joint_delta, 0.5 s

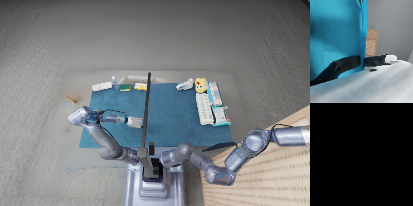R joints 75 35 15 -60 40 42 -151, -69 -642 1016, -16 -94 -30, -2 -30 95, 0, tips 15 98 112, 1 103 143, -5 80 82, -21 78 76, -36 78 70. L joints -79 -34 23 -113 132 68 6, 230 110 279, 7 -11 -99, -9 -99 10, 53, tips -9 84 134, 3 131 153, 12 75 84, 26 81 77, 40 82 66. Camera -178 -50 1375, 49 3 -87, 3 -100 -2

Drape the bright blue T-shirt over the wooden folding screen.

R501604511489649431383500t500500500i500500500 L500500500500500500500508t500500500i500500500
